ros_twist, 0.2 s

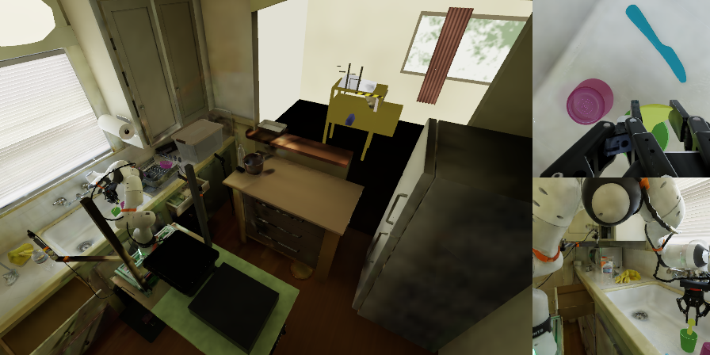R 593 -158 183, -21 -18 -96, -63 78 -1, 32. Camera -1320 489 1755, 39 -66 -64, -86 -51 0

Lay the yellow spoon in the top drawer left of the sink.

twist: {linear: {x: -0.123, y: 0.040, z: 0.212}, angular: {x: -0.06, y: 0.21, z: 0.13}}
gripper: {position: 0.000}
